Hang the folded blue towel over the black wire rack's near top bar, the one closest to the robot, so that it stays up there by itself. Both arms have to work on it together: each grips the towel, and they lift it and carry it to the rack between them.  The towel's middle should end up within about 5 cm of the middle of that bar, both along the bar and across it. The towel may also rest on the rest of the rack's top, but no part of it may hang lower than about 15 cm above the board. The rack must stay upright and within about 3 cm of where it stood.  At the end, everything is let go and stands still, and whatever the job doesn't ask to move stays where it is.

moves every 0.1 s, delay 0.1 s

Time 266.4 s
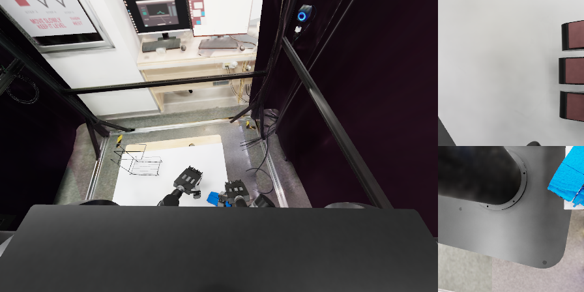C560 R511729286425566502563570534105e586649220 L458742312575565491539445426051e417644213 E500560

R500498498
R499498499
R499499499e502502506
R499499499499500500500e503502507
R500499500
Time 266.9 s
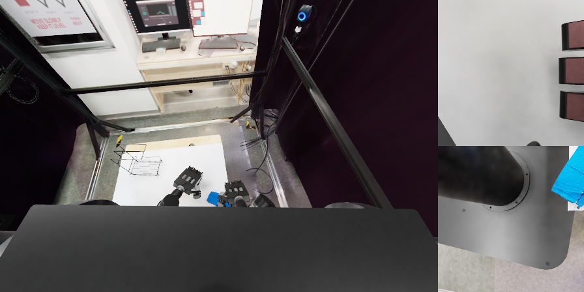C560 R510728285425566502563570533105e586649220 L458742312575565491539445426051e417644213 E500560

R500499499
hold
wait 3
B494499500
B490499500
B485498500
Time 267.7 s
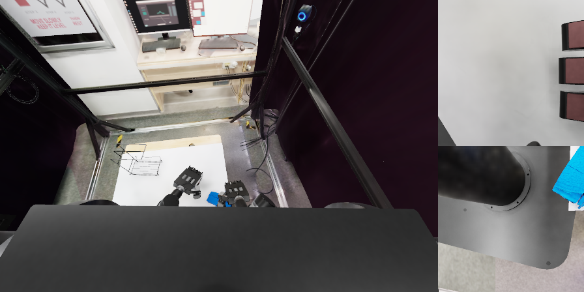C560 R510728285425566501563570533105e587649220 L458742312575565491539445426051e417644213 E500560

B481498500
B479499500
B478499500
B478499500
B478500500
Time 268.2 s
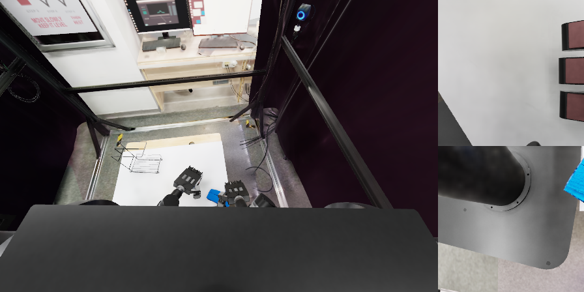C559 R510730284425566501563570533105e586651220 L458744311575565490538445426051e417646212 E500560

B478500500
B478500500
B478501500
B478501500
B478501500
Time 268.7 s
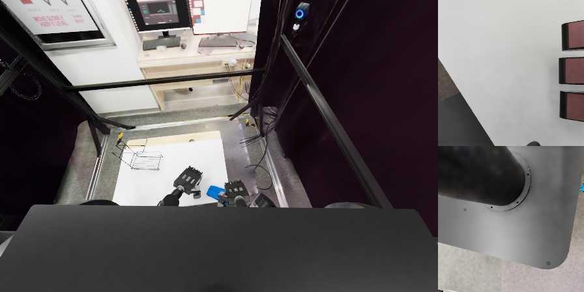C559 R512728282425566501563570533105e588650218 L460743309575565491539445426051e419644210 E500560

B478501500
B478501500
B478501500
B478501500
B478501500
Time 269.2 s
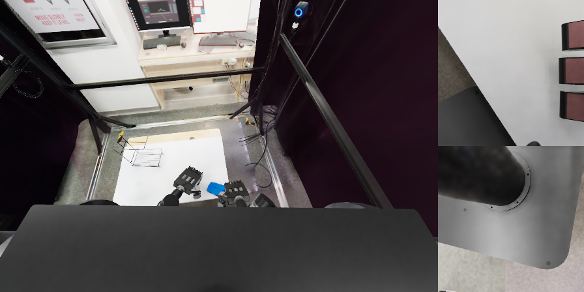C560 R511723287425566501563570533105e587645222 L459738314575565490538445426051e418639215 E500560

B478501500
B478501500
B478501500
B478501500
B478501500
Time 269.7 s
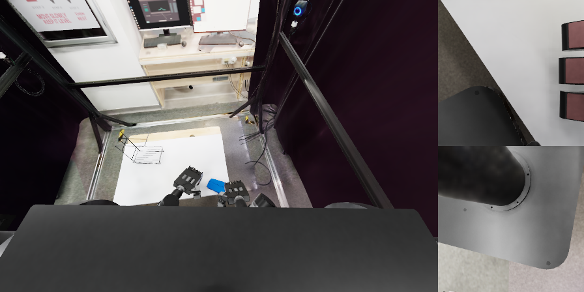C560 R512725285425566502563570532105e587646220 L460739312575565490538445426051e418641213 E500560

B478501500
B478501500
B483501500
B488501500
B492501500
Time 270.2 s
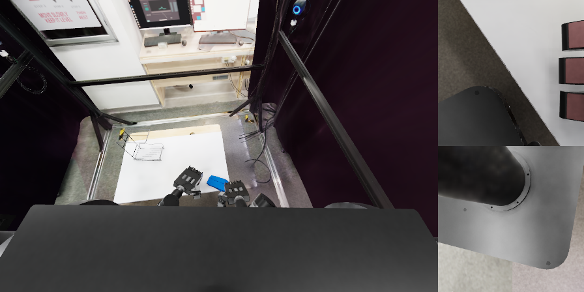C559 R510728284425566502563570532105e586650219 L459743312575565490538445426051e417644213 E500560

hold
hold
hold
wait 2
R500504499
R500508498
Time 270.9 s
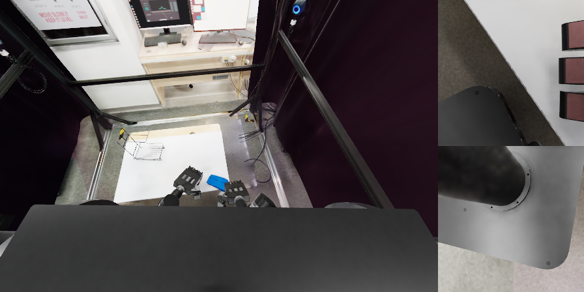C559 R510727285425566501563570533105e586649221 L458741312575565490538445426051e416643214 E500560

R500509498
R501507498
R501507498
R500507499
R500506499e502502507
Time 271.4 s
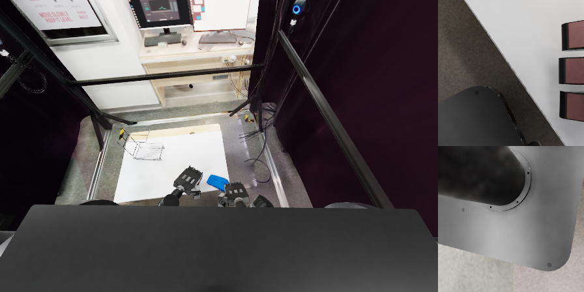C559 R510731284425566502563570533105e586649221 L458741312575565490538445426051e416643214 E500560

R500505499e503502507
R501505500
R500505499
R500504499
R500503500
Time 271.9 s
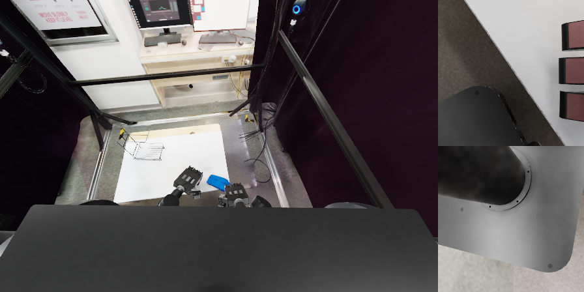C559 R510734284425566501563570532105e587649223 L458741312575565490538445426051e416643214 E500560

R500503500
R500503500
R500503500
R500503500
R499502500
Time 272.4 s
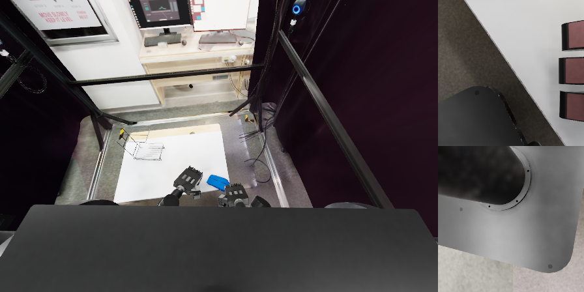C559 R510736284425566501563570532105e587649223 L458741312575565490538445426051e416643214 E500560

R499502500e502502507
R500503500e503502507
R501503500
R500503499
R500502500
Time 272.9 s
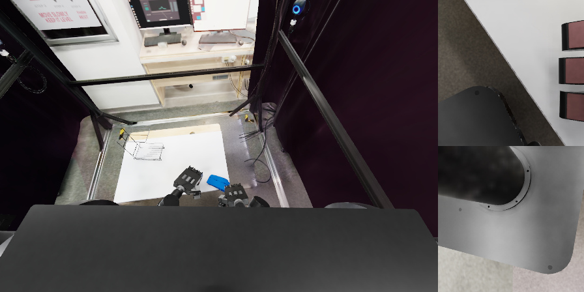C559 R510737283425566502563570533105e587650225 L458741312575565490538445426051e416643214 E500560

R500502500
R500502500
R500502500
hold
hold
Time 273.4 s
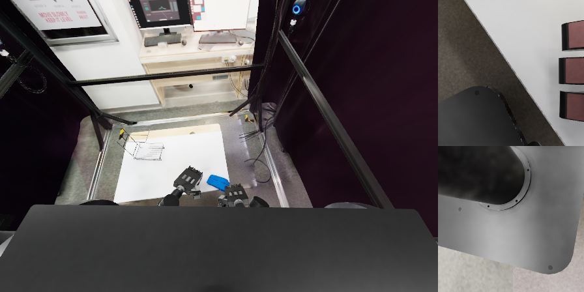C559 R510738283425566501563570532105e587650225 L458741312575565490538445426051e416643214 E500560

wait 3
B503502500
B508502500
B513502500
B517502500
B520501500
B521501500
B522500500
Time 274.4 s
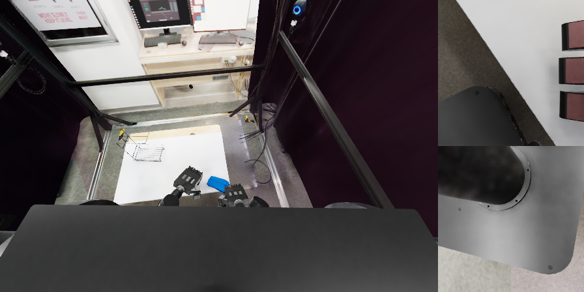C559 R512740286425566501563570533105e590652227 L460743315575565490538445426051e419645216 E500560

B522500500
B522499500
B522499500
B522498500
B522498500
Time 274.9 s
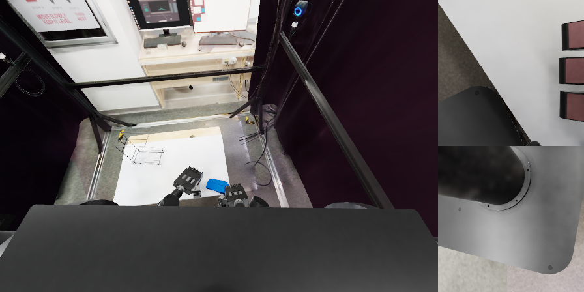C560 R512735284425566502563570532105e589647225 L460739313575565490538445426051e418641214 E500560

B522498500
B522498500
B517498500
B512499500
B508499500
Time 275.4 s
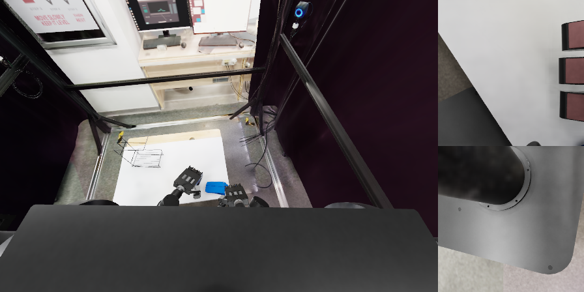C559 R513740284425566500562570534105e591652227 L460744312575565492540445427051e421645212 E500560

hold
hold
hold
hold
hold
R500495499 L503503495499499499500
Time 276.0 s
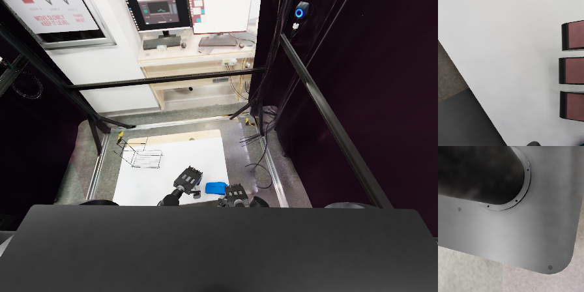C559 R513740284425566500562570534105e591652226 L460744312575565492540445427051e421645212 E500560

R501489497 L506504491499498499500
R501490497 L506504492
R502491501499500500490 L506505494500498500500
R504489505499500500490 L506505495
R504489507 L506505495500499500500
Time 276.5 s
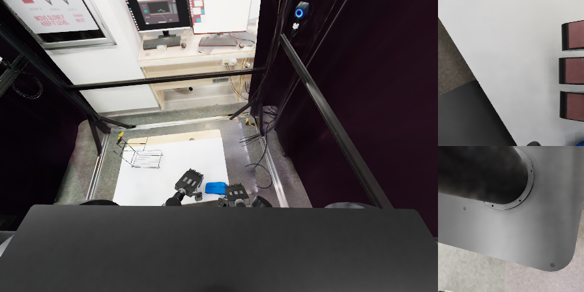C559 R514735283425567499562571533095e592652225 L462746308576565494542444428051e421645211 E500560

R504489507 L506506495500498500500
R504494509500500500486 L505506497
R503499512500500500486 L504505498
R504501514 L503504498500499500500
R504501514 L504505498
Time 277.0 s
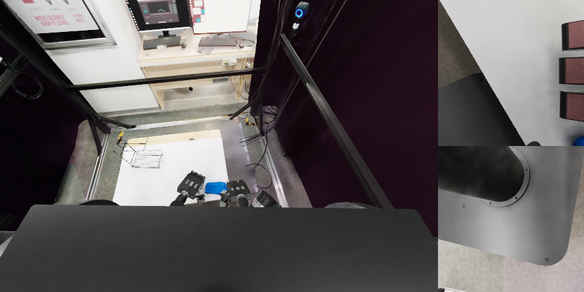C559 R516731288425566499562571533081e594652228 L465749306576565496544444430051e421645211 E500560

R504500514 L504505498
R504500514 L503505498500499500500
R502500509 L502503499
R502502509500501500488 L502503499
R502505512500501500488e502501514 L502504499
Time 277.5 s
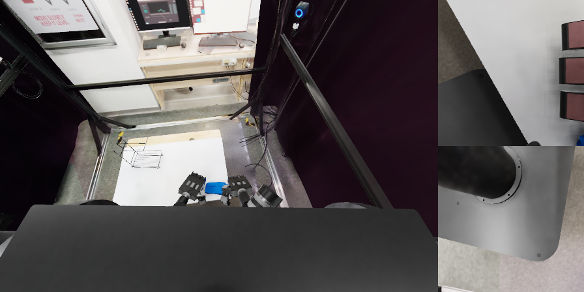C559 R517731295425567499563571533075e595653233 L467751305576565497545444430051e421646213 E500560

R501505513e502501515 L501504499
R502505513 L502504499
R502505512 L502504499
R502504513 L501504500
R502504513 L501504500
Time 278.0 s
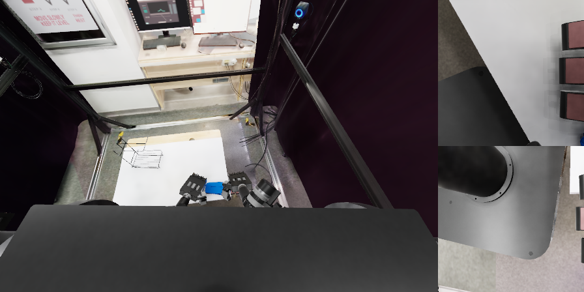C559 R518734302425567500563571533069e595653239 L468753305576565497545444430051e420646214 E500560

R501503509 L501502500
R501504509500501500490 L501502500
R500505512500501500490 L501502500
R500505513 L501502500
R500505513 L501502500
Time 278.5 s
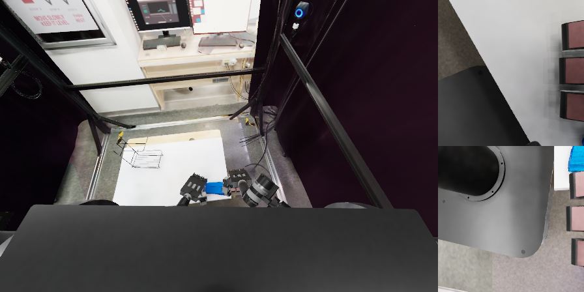C559 R519736308425567500563571532059e594652244 L468754305576565497545444430051e419647215 E500560

R500505513 L500502500
R500505513 L500502500
R500505513 L501502500
R501505513 L501502500
R501503508
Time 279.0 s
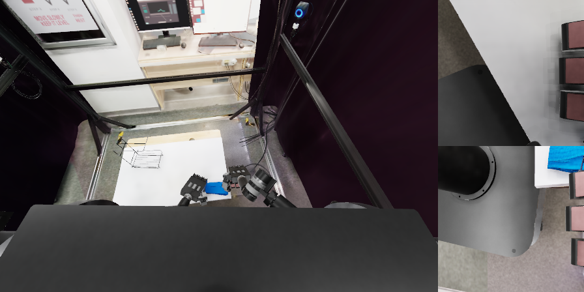C559 R519739315425567500563571532059e592651250 L468755304576565497545444430051e419647216 E500560

R499503508500501500495 L501501501
R499505511500501500495 L502501500
R499505513e498497516 L502500500
R499505513e498496516 L502500500
R499505514 L502500500
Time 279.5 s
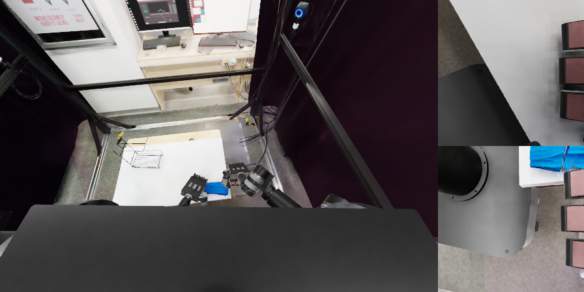C559 R518741320425566501563571532053e590649256 L469755304576565497545444430051e419648216 E500560

R499506512 L502500500
R499505513 L503500500
R499505512 L503500501
R499505511 L504500501
R499506512 L505500500e498502503
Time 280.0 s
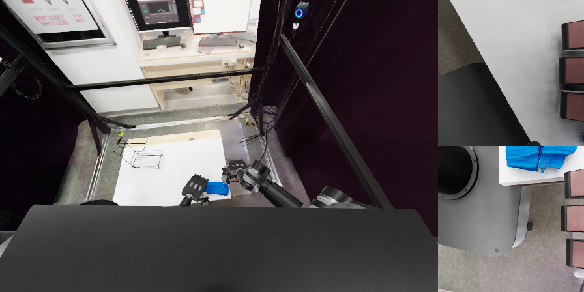C559 R518744327425566501563571532053e587647262 L470755305576565497545444430051e420647217 E500560

R499506512 L506500500e498502503
R499505511 L506500500
R499505511 L505500500
R499504509 L504500500
R499504507 L506500500
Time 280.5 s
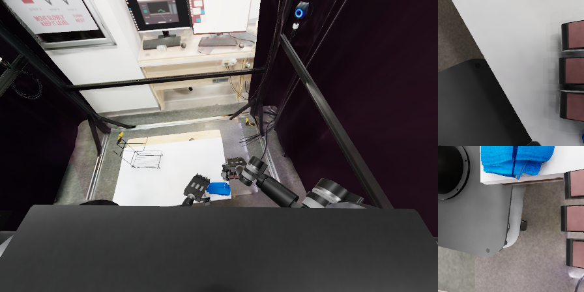C559 R517747333425566501563571532053e583643268 L473755304576565497545444430051e420648218 E500560

R499505506 L508500500
R500504505 L509500500
R500504505 L508500500
R499503504 L506500500
R499501502 L505500500
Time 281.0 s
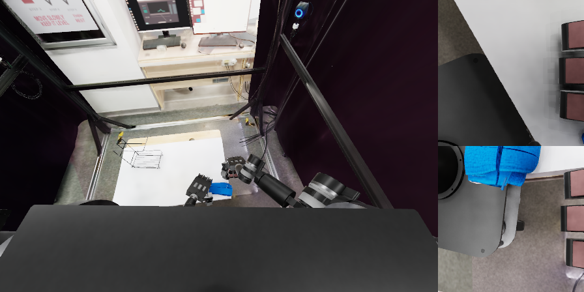C559 R517750336425566501563571532053e579640271 L477755304576565497545444430051e422647220 E500560

L505500501
L505500501
L505500500
L504500500
L504500500
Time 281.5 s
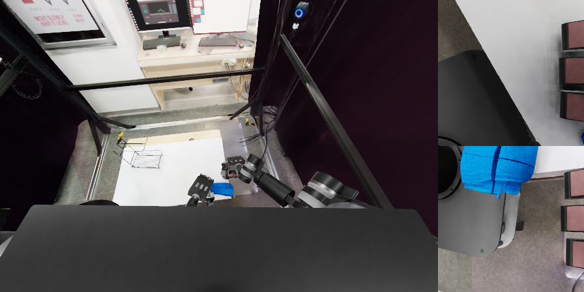C559 R517750336425567501563571532053e578640272 L479755304576565497545444430051e423647221 E500560

L504500500e497502503
L503500500e495503502
L502500501
L502500500
L502500500
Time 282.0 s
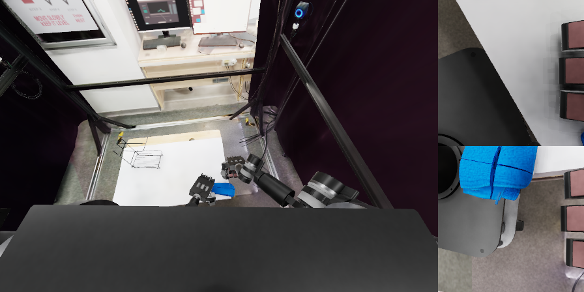C559 R517750336425567501563571532053e578640272 L481755304576565497545444430051e423647222 E500560

L502500500
L503500500
L503500500
L503500500
L502501500
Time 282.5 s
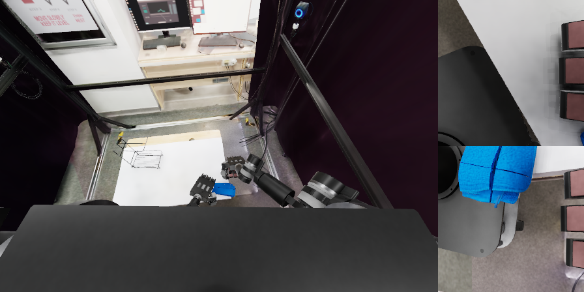C559 R517750336425567501563571532053e578640272 L482755304576565497545444430051e423647223 E500560

L502500501
L503500501
L503500500
hold
Le495503501
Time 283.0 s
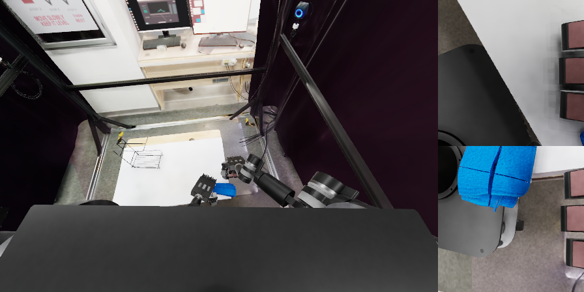C559 R517750336425567501563571532053e578640272 L483755304576565497545444430051e424647223 E500560

Le495503501
hold
hold
hold
hold
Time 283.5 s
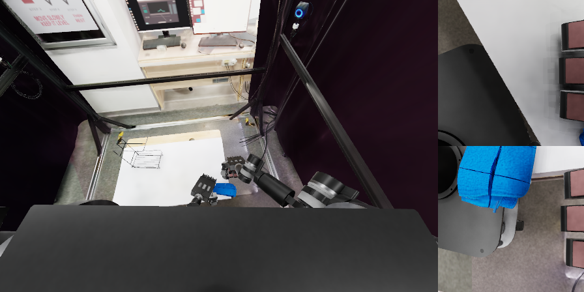C559 R517750336425567501563571532053e578640272 L483755304576565497545444430051e423647224 E500560

hold
hold
hold
R502504496 L498496501500502500500
R503507492 L496491502500504500500
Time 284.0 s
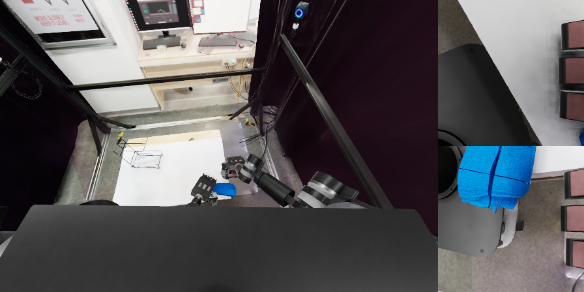C559 R517750336425566501563571532053e578640271 L483755305576565496544444430051e423647223 E500560

R503507492501499500508 L499490503500504500500
R503506494501499500508 L503491503500504500500
R503506494 L504492503500503500500
R502505495500499500500 L503492504500503500500
R501503497 L503495502
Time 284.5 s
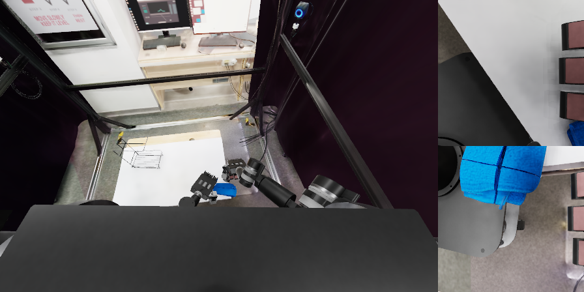C559 R518753333425566501563570533060e580642269 L483750307575565490538445426051e425646220 E500560

R501503497 L504498502500502499500
R501504496500499500500 L505498504500503500500
R501504496 L505499505500503500500
R501504497 L506499503
R501503498500499500500 L504499503500502500500
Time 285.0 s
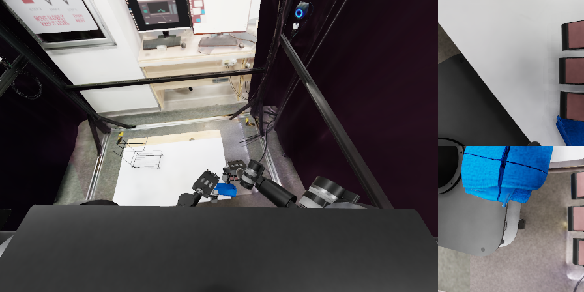C559 R519755331425566500562570534060e580642268 L486748308575565486534444424051e427645221 E500560

R501503498 L504499503500503500500
R501503497 L503499503
R501501498 L502499502
R500501499 L502500501500501500500
R500502499 L503501502500502500500
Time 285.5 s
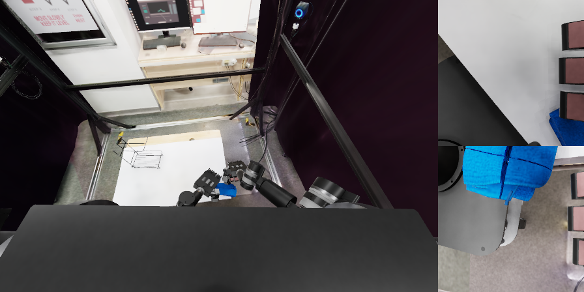C559 R519756330425566499562570535060e581643267 L488748309575565484532444423051e428645223 E500560

R500502499 L503501502
R501502499500499500500 L502501502500502500500
R501502499 L502501502
R500501499 L501501502
R500501498 L502501501500501500500
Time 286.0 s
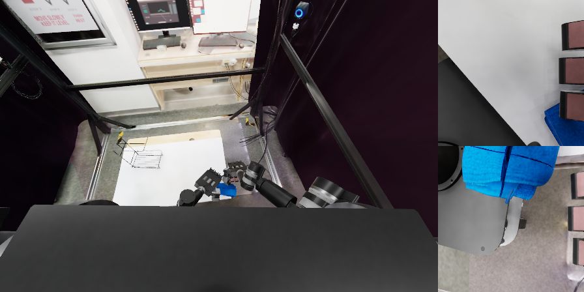C559 R519757329425566499562570535060e580643267 L489748310574565482530444422051e428645225 E500560

R500502498 L502501501
L502501502500502500500
R500501499 L502500502
L501501501
R500501499500499500500 L502502501
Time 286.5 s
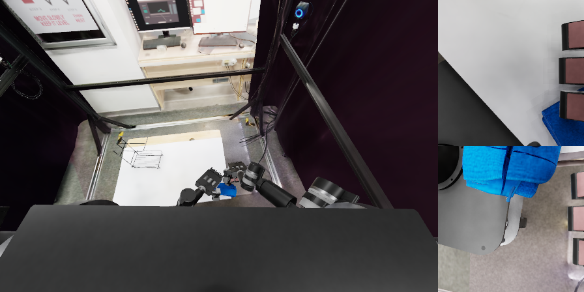C559 R520758329425567499562570535060e580643267 L489749311573565480528444422051e428645226 E500560

R500500500500500500500 L500500500 B500500500
R500500500 L500500500500500500500
R497497503 L498498497
R498497504 L498496498
R499500501 Le501499498
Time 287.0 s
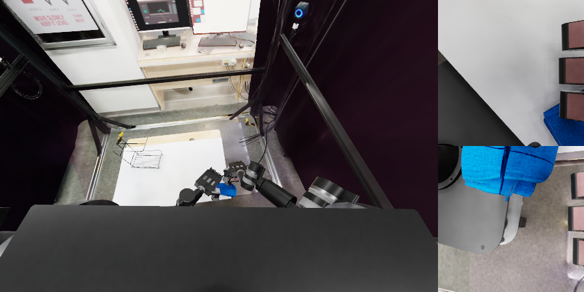C559 R520757330425567499562570535060e580643268 L489748311574565480529444422051e428645225 E500560

hold
hold
hold
hold
hold
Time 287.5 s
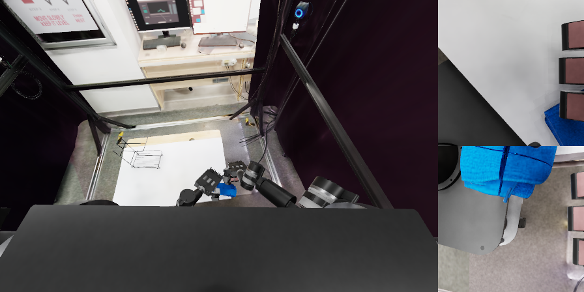C559 R520757330425566499562570535060e580642268 L489748310574565480529444422051e429645225 E500560

hold
R501501500498504504500
R501502500496508508500
R502502500497508507500
R501502500497508507495
R501503500495509509495
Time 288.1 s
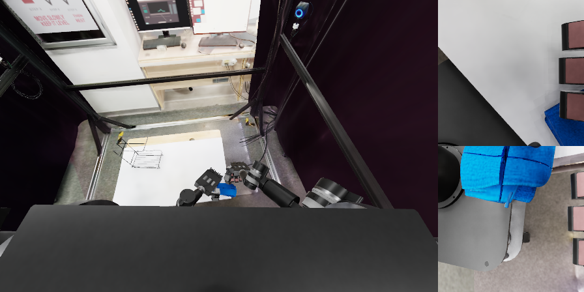C559 R519757330419558504558578525058e583644267 L489748310574565480529444422051e429645225 E500560

R502502500496508508500
R502501499499504503500
R501501498
R500501498
R499501498
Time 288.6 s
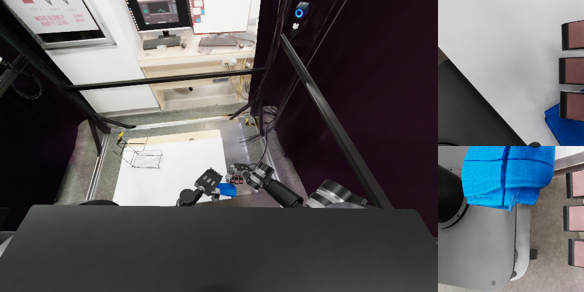C559 R520758330415552510553583517055e586645267 L489748310574565480529444422051e429645225 E500560

R499501497
R500501497
R500501498
R500501498
R499500498
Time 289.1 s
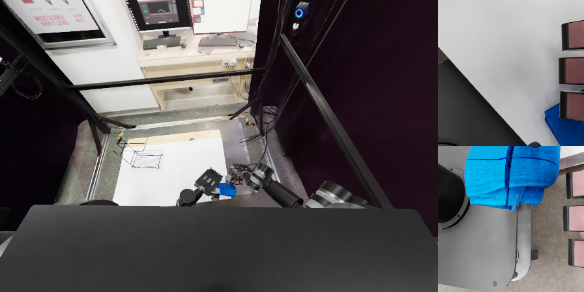C559 R520758328415552510553583517055e586645266 L489748310574565480529444422051e429645225 E500560

R499500498
R500501497
R500501497
R500501498
R500501498
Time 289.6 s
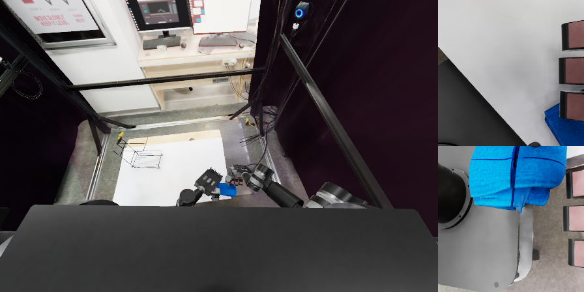C559 R519759327415552510553583517055e587646265 L489748310574565480529444422051e429645225 E500560

R500500498
R500500498
R500501498
R500501498
R500500498
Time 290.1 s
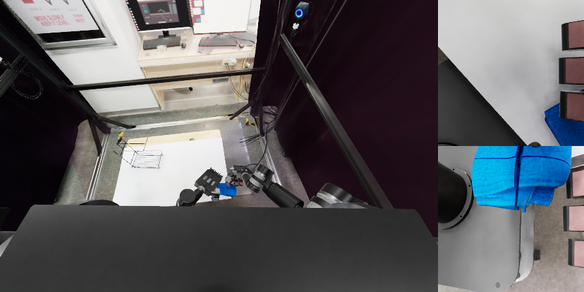C559 R519759326415552510553583517055e587646264 L489748310574565480529444422051e429645225 E500560

R500500497
R500501497
R500501498
R500500498
R500500498
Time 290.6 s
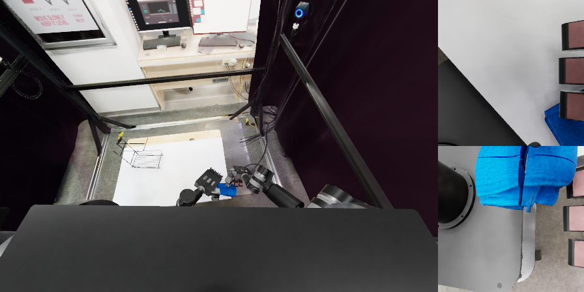C559 R519759325415552510553583517055e587647263 L489748310574565480529444422051e429645225 E500560

R501500498
R501500497
R500501497
R500501498
R500500498
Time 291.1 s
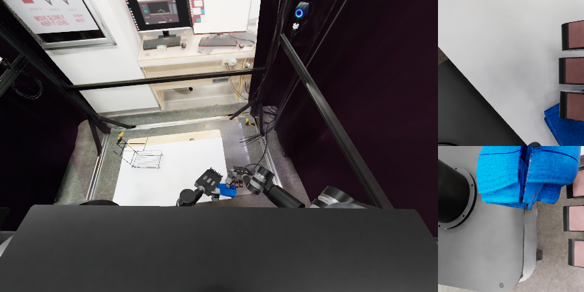C559 R520759324415552510553583517055e588647261 L489748310574565480529444422051e429645225 E500560

R500500497
R501500497
R501500498
R500501498
R500501498
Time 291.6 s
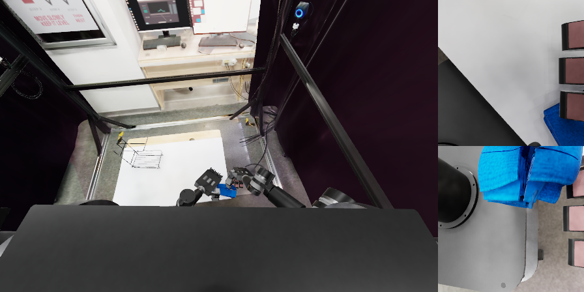C559 R520759322415552510553583517055e589648260 L489748310574565480529444422051e429645225 E500560

Re504501503
hold
hold
hold
hold
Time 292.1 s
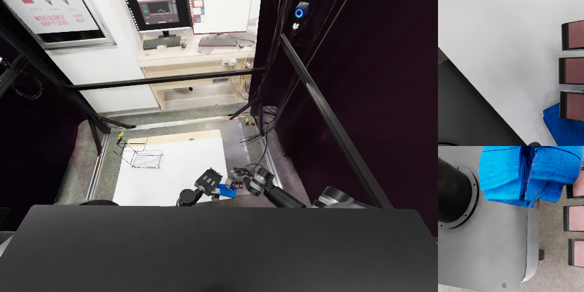C559 R520759322415552510553583517055e590648261 L489748310574565480529444422051e429645225 E500560

hold
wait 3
L501501499
L502501499
L502501500
L502501500
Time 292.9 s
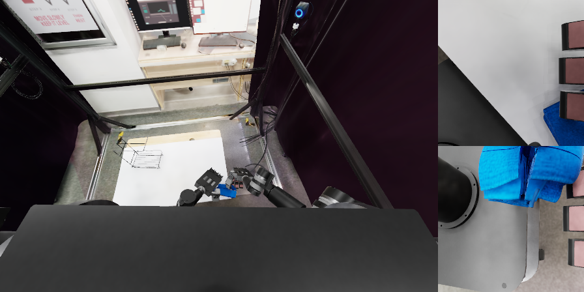C559 R520759322415552510553583517055e590648261 L489748310574565480529444422051e428645225 E500560

L502501500
L502501499
L502500499
L502500500
L502501500
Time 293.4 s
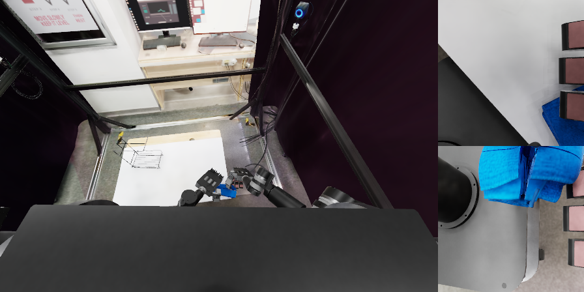C559 R520759322415552510553583517055e590648261 L490748310574565480529444422051e428645225 E500560

L502501499
L502501499
L502502500
L502502500
L502501500
